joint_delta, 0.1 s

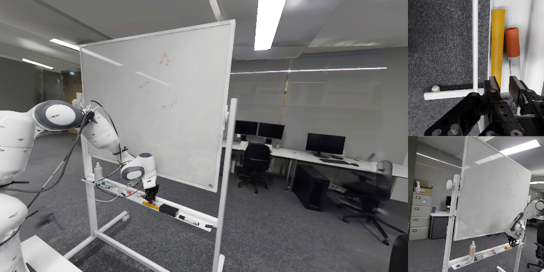R joints 8 20 -20 -133 27 160 54, 539 -140 56, 17 -1 -99, 99 1 17, 21. Camera -76 -698 669, 92 34 -19, 36 -93 8

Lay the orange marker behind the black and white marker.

R493511504515503488485501
